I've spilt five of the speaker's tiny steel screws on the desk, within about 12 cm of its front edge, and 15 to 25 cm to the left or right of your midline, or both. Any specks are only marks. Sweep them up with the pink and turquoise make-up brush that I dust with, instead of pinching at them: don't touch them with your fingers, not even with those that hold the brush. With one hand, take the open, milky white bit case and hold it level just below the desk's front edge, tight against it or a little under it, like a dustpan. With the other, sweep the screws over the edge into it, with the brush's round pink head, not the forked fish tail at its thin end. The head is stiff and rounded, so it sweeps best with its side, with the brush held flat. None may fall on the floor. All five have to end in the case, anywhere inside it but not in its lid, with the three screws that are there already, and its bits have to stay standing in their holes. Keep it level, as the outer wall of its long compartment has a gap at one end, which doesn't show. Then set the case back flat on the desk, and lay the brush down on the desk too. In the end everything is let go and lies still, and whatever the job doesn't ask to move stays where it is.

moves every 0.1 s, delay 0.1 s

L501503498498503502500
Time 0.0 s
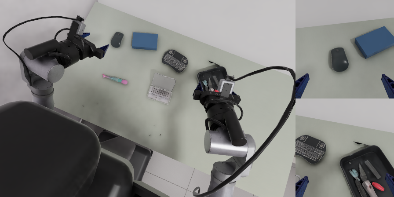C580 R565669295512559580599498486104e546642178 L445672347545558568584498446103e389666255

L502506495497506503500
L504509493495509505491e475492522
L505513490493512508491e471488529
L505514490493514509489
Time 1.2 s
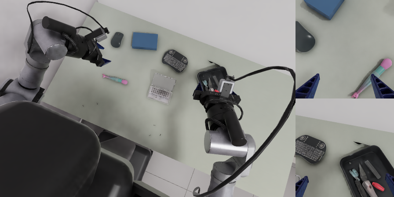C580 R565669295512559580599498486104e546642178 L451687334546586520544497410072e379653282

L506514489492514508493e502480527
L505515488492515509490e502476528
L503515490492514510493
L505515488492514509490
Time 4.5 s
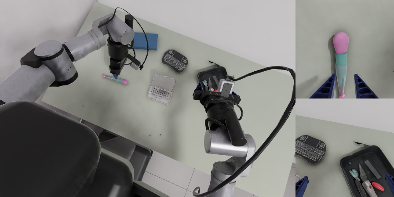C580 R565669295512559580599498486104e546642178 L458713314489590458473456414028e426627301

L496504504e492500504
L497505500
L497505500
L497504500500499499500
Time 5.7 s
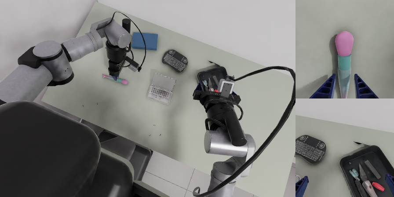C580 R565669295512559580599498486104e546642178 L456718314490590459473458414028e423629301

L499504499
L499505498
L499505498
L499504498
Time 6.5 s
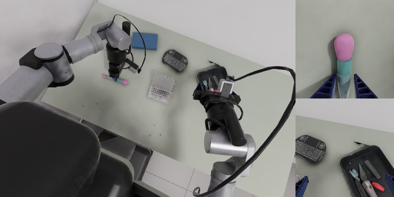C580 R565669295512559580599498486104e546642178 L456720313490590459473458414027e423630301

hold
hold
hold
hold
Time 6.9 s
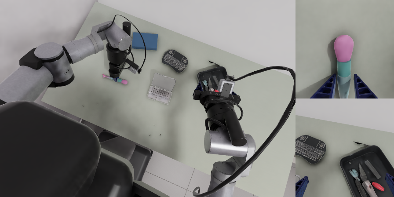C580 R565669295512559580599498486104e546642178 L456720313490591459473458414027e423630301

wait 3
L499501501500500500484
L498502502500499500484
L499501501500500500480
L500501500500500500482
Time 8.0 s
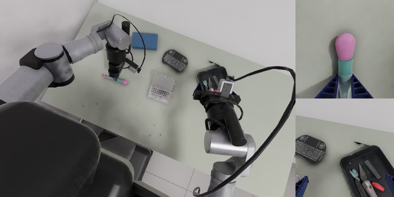C580 R565669295512559580599498486104e546642178 L455721313490590458474457413018e422630301

hold
L500490500
L500480500501499500490
L500484497502492500490
L501492493503486501490
R492504500497501501494 L500496492504484501490
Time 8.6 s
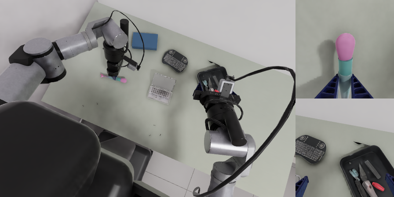C580 R565669295512559580599498486104e546642179 L454715313492591460483460410018e414629304

R483508500493501502494 L501497493505483501490
R472511502490501502485 L499498494504485502490
R468514501488502502488 L500497494504487501490
R471511502491500502494 L501497496503490500490
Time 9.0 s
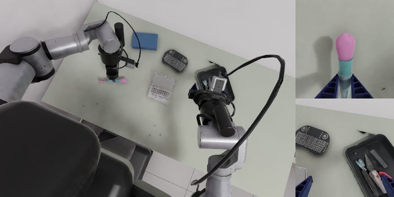C580 R558674294513568572598499483090e547643184 L454714310499594466508466406018e404630306

R472511502491500503487 L500498496503490501490
R469514501488502503488 L500498497504488502490
R469512502489501502494 L500498496503489501490
R469512502489501503487 L500498496503489500490
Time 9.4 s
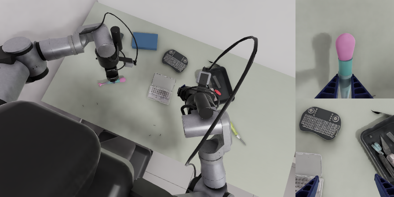C580 R546679294512579560598501480076e548645196 L454714309502596471525471408018e398630306

R469514501488502503487 L500498496503488501490
R471512502489501502493e503494533 L500497496503489501490
R471513501489501503487e504490532 L500497497503489501490
R471515500488501502488 L499498497504488501490
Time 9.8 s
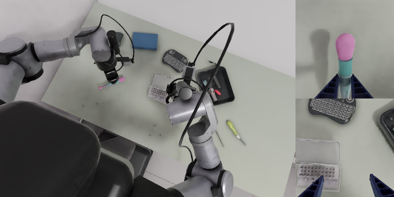C580 R534685294509589545597502477060e548645211 L453713307505597476542476413018e393631306

R471514500489501502493 L500498496503489501490
R471514501489502503487e494493533 L500497495503490501490
R469515501487502503487e495489535 L500497497504488501490
R473513501488501502494 L500498496503489501490
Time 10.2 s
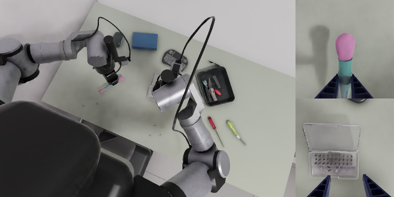C580 R521691294506596529596502473042e545643224 L453712306506598482558482421018e389631305

R472513500489502502487 L500498496503489501490
R470515499488502503488e486492529 L500497496503488502490
R472514499488501503493e490488528 L499497497503489502490
R481517501491502501491 L499498497503490501490
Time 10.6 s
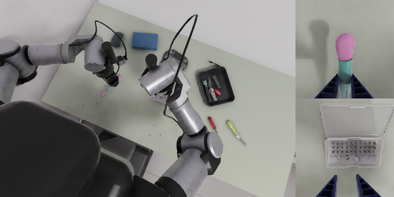C580 R508697294502599512596502470027e539641236 L452711304506599488572487432018e387632304

R484520500494501501492 L499498497503491501490
R488518499495501501500 L500498497502492501490
R490514500496501501500e499489512 L500499498502494501490
R493511501497501500500e504485512 L500499499502496500490
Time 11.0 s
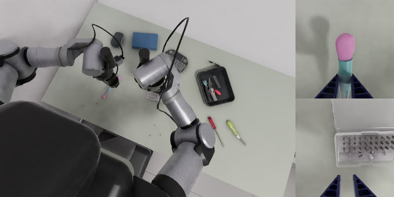C580 R502704294500600502595501468019e535641241 L452711303506600493581491442018e386632304

R500509501 L500499498501495500490
R500509500 L499499498501493501490
R499508500 L499498499502494501490
R499508499e505491504 L500498499502496500490
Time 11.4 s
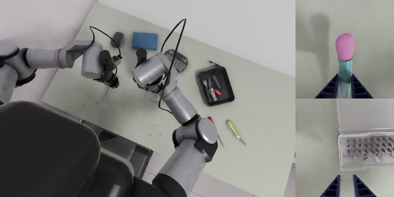C580 R501708294500600501595500468019e535637244 L452711303505600495586493449018e385633303

R499507499e506489505 L500499498501496500490
R503505501 L500499499501496501490
R501505500 L500499500501497501490
R500503500 L501499498501495501490
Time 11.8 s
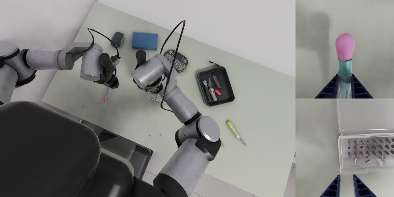C580 R500710294500600501595500468019e537635245 L451710302505600498589495454018e385633303

Re503493504 L500498498502493501490
Re503493504 L501499498501496500490
R502499501
hold
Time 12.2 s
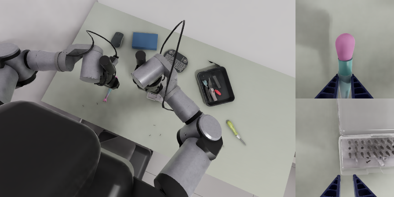C580 R500711294500600501595500468019e537634245 L451710302504600500592496461018e385634303

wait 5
L501500498e499502499
L502502492499501498490e498507495
L503505483497501496490e494514489
L505506475495501495490e492520483
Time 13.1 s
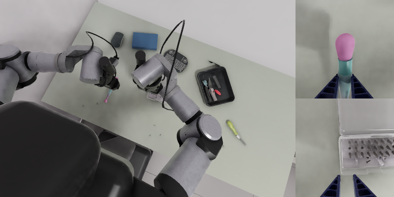C580 R500711294500600500595500468019e537634246 L452711300506600499592494460018e385637301

L507506470495501493490e490525477
L506505468495499492490e487528471
L504503468494497491490e485529464
L503501471494495490490e483528458
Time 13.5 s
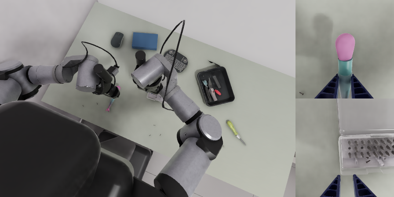C580 R500711294500600500595500468019e537634246 L455713288517598492591482462018e380647290

L499501474495493491490e482526453
L494500479496490492490e482523448
L487499485497487494490e481518443
L479500490499485496490e482513441
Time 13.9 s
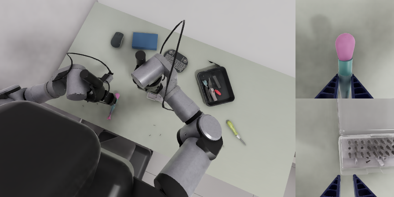C580 R500711294500600500595500468019e537634246 L454713279530595489591468475018e373657270

L472501493500485498490e483507440
L464502495500484500490e486502440
L458503497500483503490e488497443
L454503496500484505490e491493448
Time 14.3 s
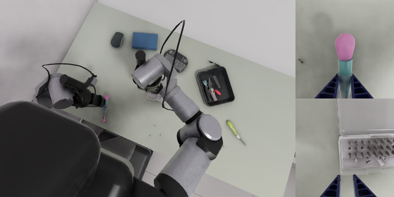C580 R500711294500600500595500468019e537634246 L441714277533594498594467496018e366659246

L455502495501486506490e493490454
L457502494501488507490e495489461
L463501493500491507490e497490469
L471500494500493505490e499492478
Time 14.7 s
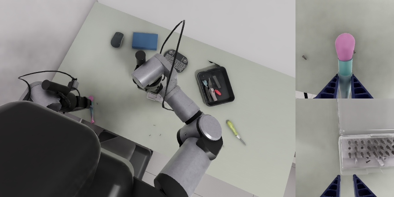C580 R500711294500600500595500468019e537634246 L422715276524597504596476515018e364656228

L483499497500496503490e499494486
L494499499e500498495
hold
hold
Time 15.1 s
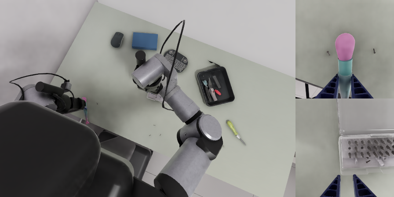C580 R500711294500600500595500468019e537634246 L416715275520598505596480520018e363654223

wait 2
R499502500 L498500499
R498504500 L496501498
R497505501 L495501497e486493504
R498504500 L497501498e485493508
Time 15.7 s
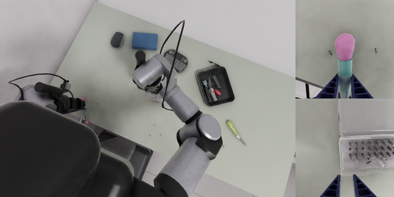C580 R500712294500600501595500468019e537634246 L415715274520598506596479520018e363653222

R498504500499500500500 L497501497500501501490
R497505500e500496504 L497501496
R497505500500501500500e500495503 L495501497499501501490
R500502501 L496501499e489495508
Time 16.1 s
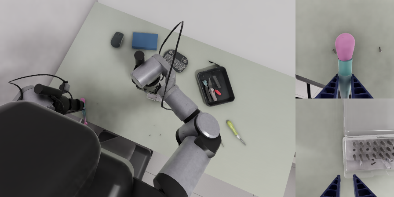C580 R499713294500600500594500467019e536633247 L414716273519598505596480519018e358651223

R499503500 L497501499e488494509
R498504501 L497501497500501501490
R497506501 L495502496
R498506500 L495502497500500501490
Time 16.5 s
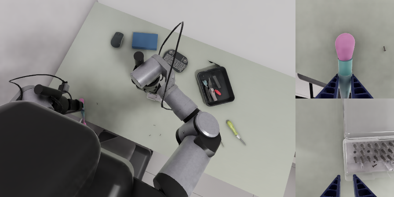C580 R498715295500600500594500466019e536633247 L412716273518598505597481518018e355649225

R498506499 L494501497e491494504
R498506499500501500500 L495501497500500502490e489493506
R498504499 L497501497
R499505499 L498501498
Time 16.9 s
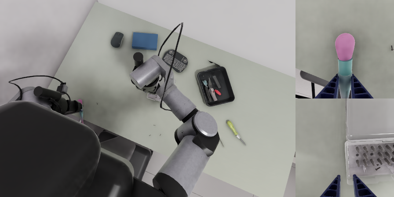C580 R498717295500600500594500466019e535634247 L410716272516599505597483519018e352647226

R499506500 L496501498
R499507499 L494501497499501501490
R499504499 L496501498e493496506
R500504498 L497501498e493495505
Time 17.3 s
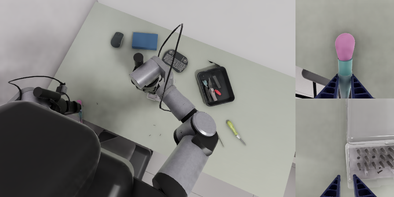C580 R498718295500600500594500465019e534635247 L409717271515599505597484518018e351646226

R499506499 L497501497
R499507499 L495502496499500501490
R499504499 L496501498
R500502499 L497502498500501502490
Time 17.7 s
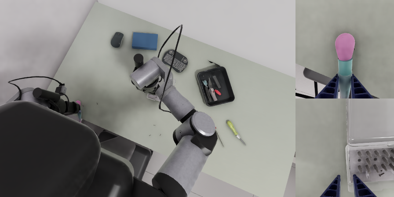C580 R498720295500600500594500465019e534635247 L408717270515599504597485518018e350645226

L496504498
L497504498499500502490e496499507
L497505499499500503490e498501510
L500506500499501503490
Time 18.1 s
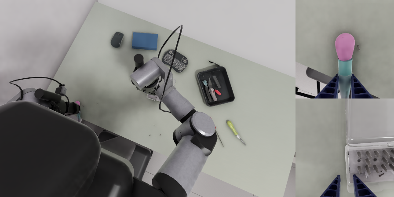C580 R498720295500600500594500466019e534635247 L406718270512599504598488518018e349645227

L500506499499500503490
L500504500
L500503499
L500503499
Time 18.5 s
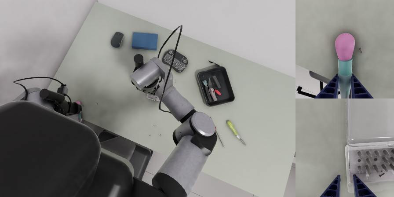C580 R498720295500600500594500466019e534636247 L406720270508600503598491517018e350646230

L501503499e495497507
L500503500e495497508
L500500500
hold
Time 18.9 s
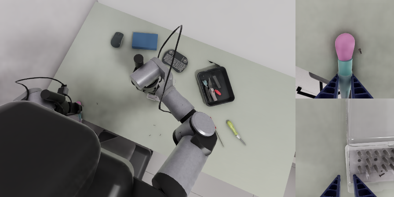C580 R498720295500600500594500466019e534636247 L406721270509600503598491518018e349646231

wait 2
R500501500500500500491 L502502500499499504490
R500501500500500501491 L505504500498499508490
R500501500500500501485 L511503501499500505490
R500500500500500500489 L516503501
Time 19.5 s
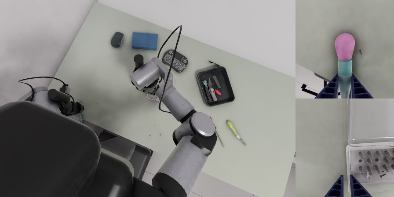C580 R498721295500600500594500466006e534636247 L407721270501600502598498518018e353650235

L517503500e505506516
L517503500e504505518
R500493500 L516502499
R500486500 L516502499
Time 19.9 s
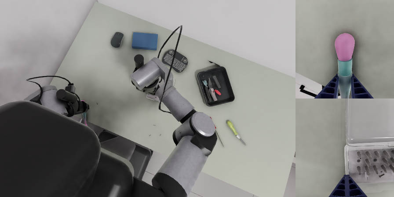C580 R498721295500600500594500466002e534635247 L413721271501600503598499519018e356654241

R500482502 L516502499
R500482502 L516502500e506504516
R500489501 L516502500e505503519
R500495502 L514502500
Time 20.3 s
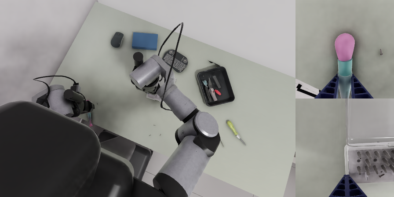C580 R498715295500600500594500466002e536634247 L420721272501600502598498519018e361657245

L515502500
L516502500
L515502501e507502518
L515502501e506501521
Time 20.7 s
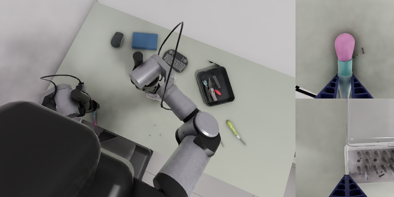C580 R498714295500600500594500466002e536633247 L425721272501600502598498518018e365659250

R500500500 L500500500
L500500500500500500490
L501501498
L504501499
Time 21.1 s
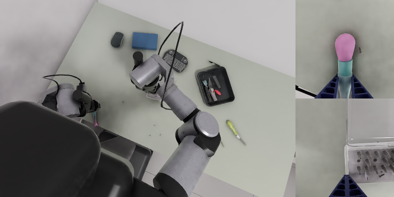C580 R498714295500600500594500466002e536633247 L426721272501600502598499520018e365658253

hold
Le503502494
Le503502494
hold
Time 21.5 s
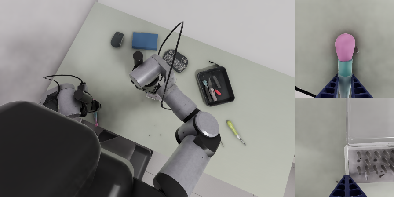C580 R498714295500600500594500466002e536633247 L427721272501600502598499520018e366659253

hold
hold
hold
hold
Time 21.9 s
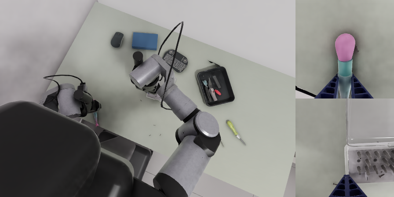C580 R498714295500600500594500466002e536633247 L427721272501600502598499520018e366659252

hold
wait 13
L500499500
hold
hold
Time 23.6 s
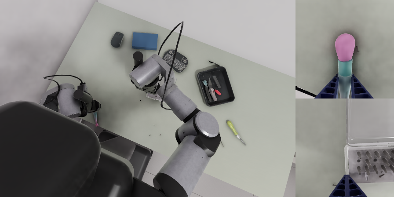C580 R498714295500600500594500466002e536633247 L427721272501600501598499520018e366659252

L501501500
hold
hold
hold
L501499500
L500500500
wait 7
R501499498500504500499
R502499496500507500499
R503499493500512500499
R504498491500516500499
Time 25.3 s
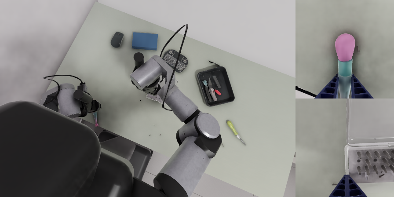C580 R498714294500600500591500458002e537634246 L427721272501600501598499520018e366659252

R504498490500517500499
R504498490500518500499
R504498489500518501499
R505498489500518501499
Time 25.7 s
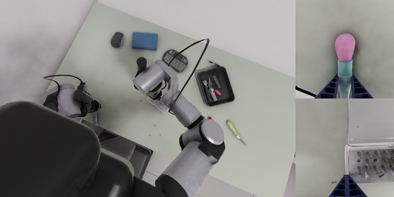C580 R500713289500600500576500435002e540635241 L427721272501600501598499520018e366659252

R505498489500519500499e510498490
R504498489500519500499e510497491
R504498489499517500499
R503498489499517500499
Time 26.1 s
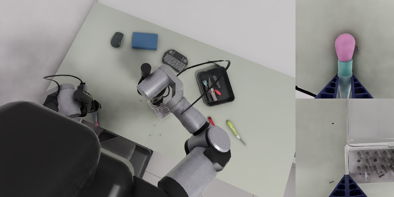C580 R502713285500600500554500416002e544636236 L427721272501600501598499520018e366659252

R504498490500518500499
R504498489500518500499
R505498489500519500499
R505498489500519501499
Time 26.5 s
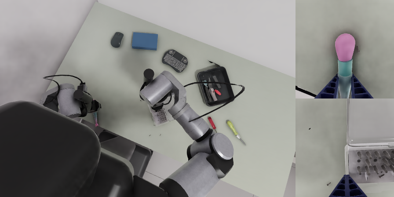C580 R504712281500600500529500404002e547637231 L427721272501600501598499520018e366659252

R505498489500518500499e509497487
R505498489500518500499e509496489
R503498489500517500499
R503499489500518500499
